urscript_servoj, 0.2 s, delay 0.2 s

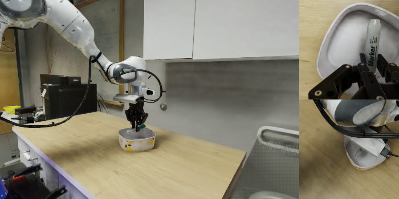R joints -21 13 3 -119 -1 131 -20, 547 -179 91, -1 1 -100, -4 100 1, 21. Camera -37 -728 361, 77 62 -15, 63 -78 3
servoj([-0.3723, 0.2196, 0.0545, -2.0820, -0.0246, 2.2938, -0.3497])
rq_move(193)

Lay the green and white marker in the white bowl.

servoj([-0.3679, 0.3024, 0.0510, -2.1002, -0.0356, 2.4037, -0.3370])
rq_move(255)
